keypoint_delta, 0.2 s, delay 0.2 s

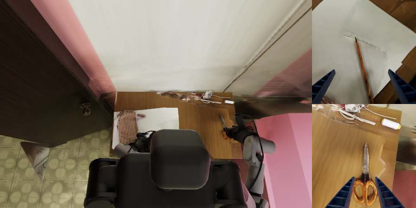R 437 1141 234, -12 87 48, 97 0 24, 41. L -32 1176 161, 43 82 38, 66 0 -75, 101. Camera 1220, -1 95 32, 100 1 0

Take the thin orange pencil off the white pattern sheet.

R500500500496500499504500501 L502505500473500532526500470
